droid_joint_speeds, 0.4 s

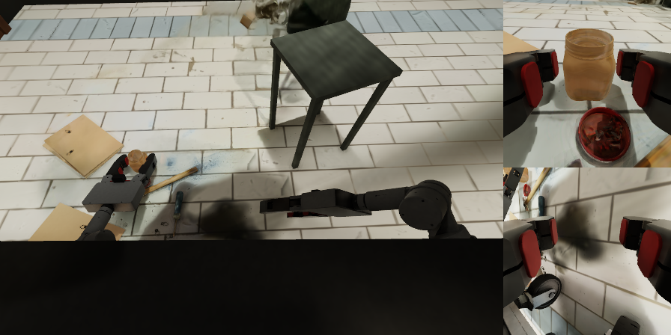R joints 98 -88 63 102 33 -77 -151, 428 -94 150, 21 61 -76, 8 -79 -61, 106. L joints -83 -77 118 -54 -50 -31 24, 703 491 52, 93 -1 -37, -2 -100 -1, 106. Torso joints 27. Base. Camera 136 -2 941, 51 0 -86, -1 -100 0

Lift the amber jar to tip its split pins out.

[0.00, 0.00, 0.00, 0.00, 0.00, 0.00, 0.00, 0.00, 0.34, 0.04, -0.19, -0.54, -0.07, 0.16, 0.26, 0.00, 0.000, 0.000, 0.000, -0.005]
